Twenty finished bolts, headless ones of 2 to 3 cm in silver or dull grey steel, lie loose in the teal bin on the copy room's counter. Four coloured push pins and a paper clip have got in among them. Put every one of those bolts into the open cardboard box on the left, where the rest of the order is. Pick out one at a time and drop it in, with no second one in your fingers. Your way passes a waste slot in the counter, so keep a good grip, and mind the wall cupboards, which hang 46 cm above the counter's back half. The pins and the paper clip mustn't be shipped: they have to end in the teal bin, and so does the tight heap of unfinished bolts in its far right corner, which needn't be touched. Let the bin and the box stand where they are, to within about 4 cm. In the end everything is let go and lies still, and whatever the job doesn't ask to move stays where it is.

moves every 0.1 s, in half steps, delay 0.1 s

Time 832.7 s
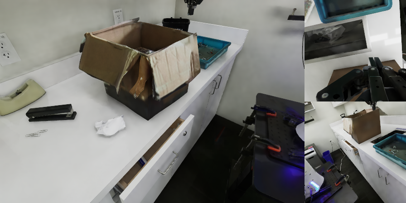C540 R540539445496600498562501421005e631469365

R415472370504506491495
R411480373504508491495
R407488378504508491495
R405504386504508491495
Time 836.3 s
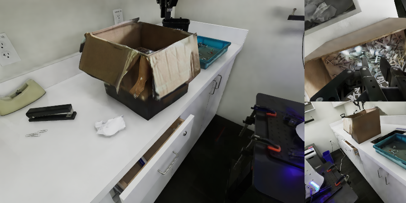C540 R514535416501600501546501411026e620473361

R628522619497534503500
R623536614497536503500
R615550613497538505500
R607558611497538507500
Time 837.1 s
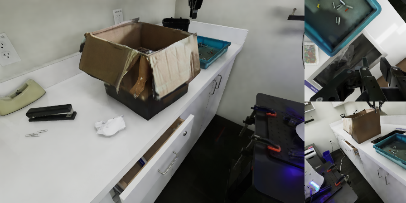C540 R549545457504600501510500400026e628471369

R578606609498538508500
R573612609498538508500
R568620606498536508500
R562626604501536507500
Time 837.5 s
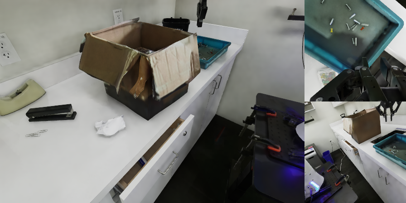C540 R563560474503600500491500400026e627475376

R559634598501534507500
R553640595501532507500
R542640581501528507500
R533636572501526507500
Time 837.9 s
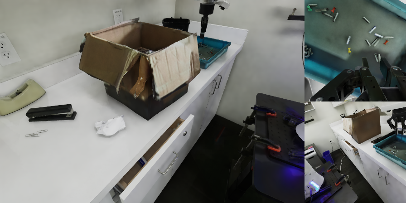C540 R573580488503600499475500403026e624482385

R518618557502518505500
R509600544502512505500
R499572530502508505500
R494552522503504508500
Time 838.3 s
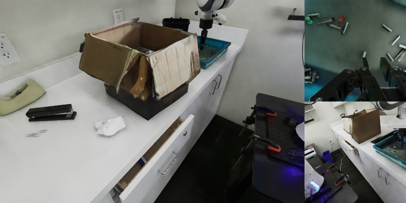C540 R578599495504600499468500405026e621489392

R492526516503504508500
R493510515503504508500
R494500513503502508500
R495498511503502508500
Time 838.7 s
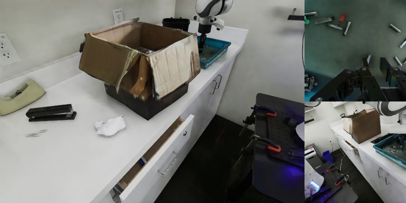C540 R577604496504600499468500405026e619492394

R496500509501504507500
R498502508501504507500
R499502506501502507500
R500502504
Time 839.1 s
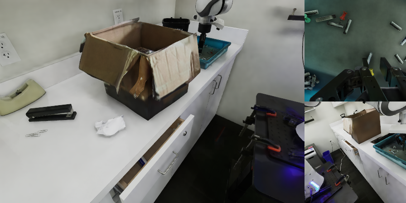C540 R577603497502600500466500406026e619492394

hold
hold
R500502496
R500502496
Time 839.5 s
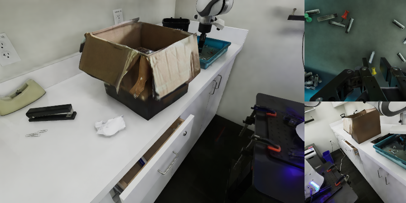C540 R577603498500600500465500406026e620493395

R502500496
R503500497
R503500497
hold
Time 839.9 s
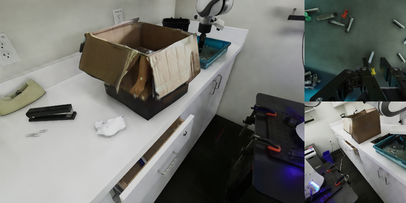C540 R577604498500600500466500406026e620493395

hold
R501496498
R501496498
R503506499500512500500
R504518500500524500500
R504520500501524498500
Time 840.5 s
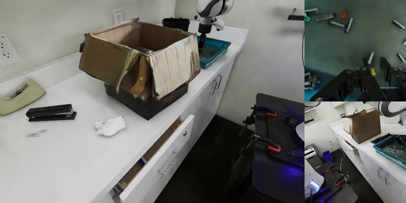C540 R577604497499600500465500406026e620493395

R504522502499518497500
R500520504499512497500
R499518506501510498500
R498516508502508496500
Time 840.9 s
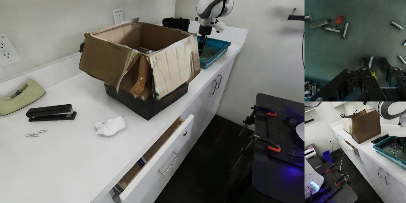C540 R577607497499600499460499409026e620493395

R499516506502508496500
R499514506502506496474
R499514506502506496474
R499512506502506496477
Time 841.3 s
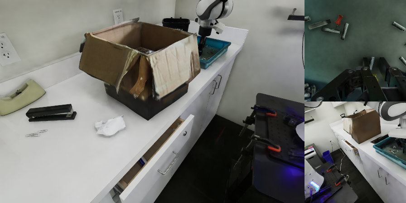C540 R577608497499600499459499409018e619494395

R498510504501506498487
R497508505501506498495
R497508505501506498495
R498492504502506496495
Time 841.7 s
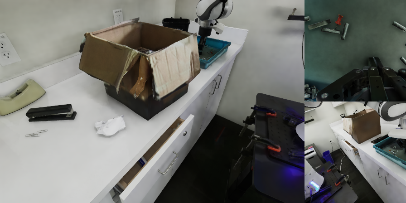C540 R577608497499600499458499409005e619494395

R498476504
R492436494
R488398483
R475356458
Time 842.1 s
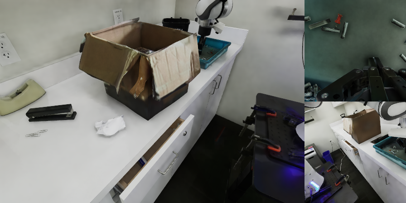C540 R576606497499600500456500410005e619493394

R470330436
R462322414
R461328398
R458344386496498494495
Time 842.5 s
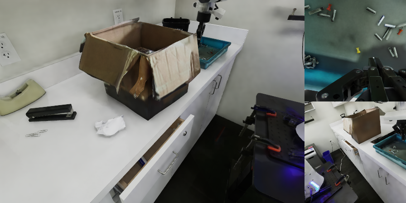C540 R568585491498600501456500410005e621485387

R458358377496498494495
R456370372498500495495
R452378370498500495495
R449386366498500495495
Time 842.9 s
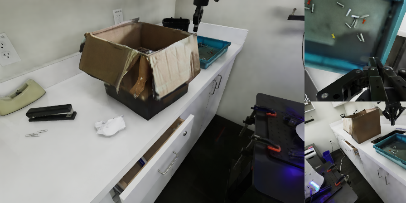C540 R557564476498600500457499410005e624476376

R446392365499500493495
R442402363501500494495
R438408361501500494495
R434416362501500494495
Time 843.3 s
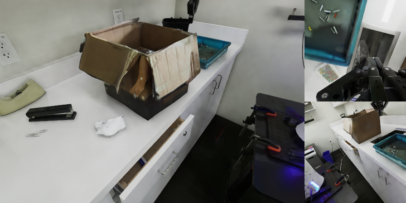C540 R544549456497600499457498410005e627471368

R430422364502502492495
R427432367502502492495
R421440371503502493495
R417454374503502493495
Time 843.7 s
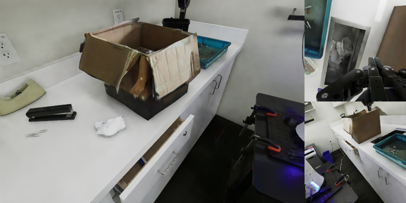C540 R530540434497600498457497410005e627469362

R415466375504502491495
R414484381504502491495
R410500390506502492495
R418516411506502492495
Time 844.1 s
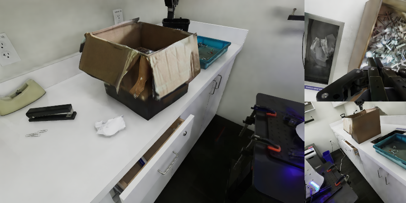C540 R515536412497600497457496410005e624470358

R429526430506502492495
R449524459505502494495
R464518479507502494495
R478506499506502496495
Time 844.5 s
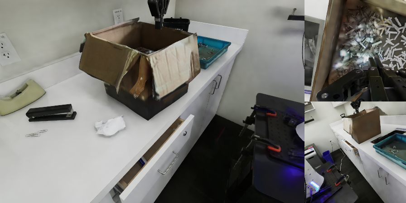C540 R504541398499600497457497410005e618473356

R489494510506502496495
R495488515507502499495
R500486515505500498495
R500488513506500496495
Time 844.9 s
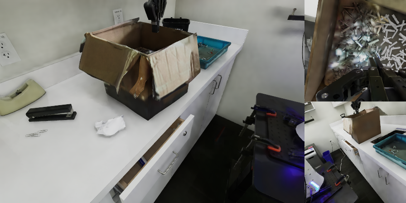C540 R502543396499600497457497410005e615474356

R502488514506500496495
R504490511506500496495
R504494506
R504498502
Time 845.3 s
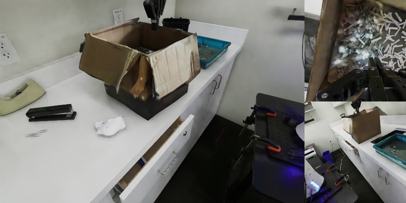C540 R502541398499600500457500410005e615474356

hold
hold
hold
hold
